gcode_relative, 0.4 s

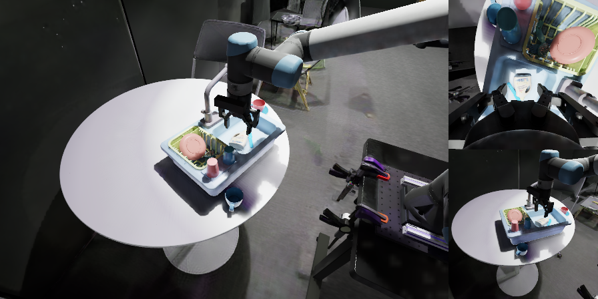R 653 56 136, -1 0 -100, 100 1 -1, 69. Camera 436 586 658, 30 -60 -74, -89 -45 0

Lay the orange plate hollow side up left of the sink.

G91 G1 X0.4 Y0.0 Z1.4 A0.2 B0.0 C0.1 S46.0
